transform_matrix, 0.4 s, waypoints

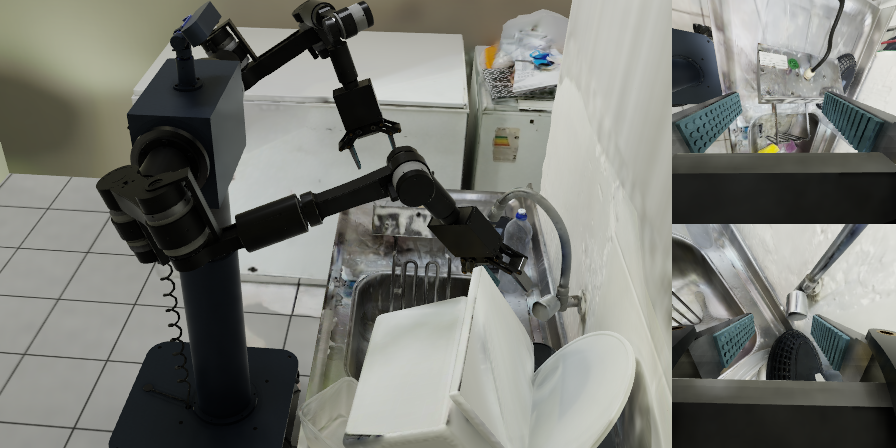R 702 -408 260, 61 12 -78, 71 -54 46, 64. L 429 79 228, 33 -2 -94, 94 13 33, 84. Camera 492 -1561 1166, -8 82 -56, 99 10 0
right matrix: 0.364 0.706 0.607 0.702 0.835 -0.536 0.124 -0.408 0.413 0.462 -0.785 0.260; gripper: 0.064
left matrix: -0.113 0.936 0.333 0.429 0.992 0.126 -0.018 0.079 -0.059 0.328 -0.943 0.228; gripper: 0.084

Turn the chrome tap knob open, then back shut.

right matrix: 0.351 0.706 0.615 0.741 0.840 -0.528 0.128 -0.411 0.415 0.472 -0.778 0.247; gripper: 0.066
left matrix: -0.190 0.924 0.333 0.442 0.978 0.208 -0.019 0.040 -0.087 0.322 -0.943 0.220
